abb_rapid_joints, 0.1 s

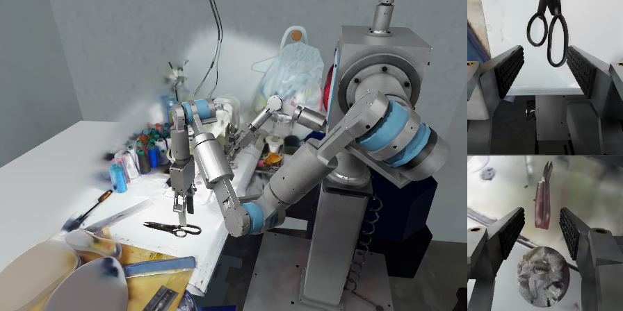R joints 100 -96 -86 -98 14 71 -31, 506 -172 28, 60 29 -74, 43 -90 0, 41. L joints -122 -92 131 -96 -22 118 -48, 474 227 83, 4 -3 -100, 0 -100 3, 49. Camera 123 890 754, 24 -82 -52, -96 -28 -1
T_ROB_R: MoveAbsJ [99.9,-96.4,-85.9,-98.2,13.7,71.2,-30.8], vmax, fine, tool0;
T_ROB_R: g_MoveTo 41.4;
T_ROB_L: MoveAbsJ [-122.2,-91.6,130.6,-95.7,-21.8,117.7,-48.0], vmax, fine, tool0;
T_ROB_L: g_MoveTo 48.7;

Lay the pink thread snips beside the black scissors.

T_ROB_R: MoveAbsJ [100.8,-94.6,-88.0,-96.2,14.2,69.5,-28.3], vmax, fine, tool0;
T_ROB_R: g_MoveTo 38.9;
T_ROB_L: MoveAbsJ [-122.4,-91.6,130.7,-95.7,-21.6,117.4,-47.7], vmax, fine, tool0;
T_ROB_L: g_MoveTo 47.9;
